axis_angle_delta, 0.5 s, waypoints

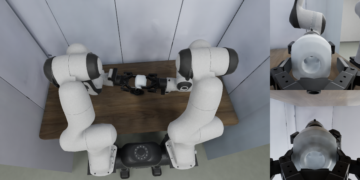R 386 -45 163, 17 99 0, -99 17 0, 67. L 388 -1 162, -20 -98 -1, -98 20 1, 85. Camera -190 35 1110, 48 -2 -88, -7 -100 -2

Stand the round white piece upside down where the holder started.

right position: 0.0 0.0 -0.1; rotation: -0.61 0.78 -0.14 0.3; gripper: 2.7
left position: 0.3 -1.2 0.0; rotation: -0.03 0.04 1.00 1.4; gripper: 8.1
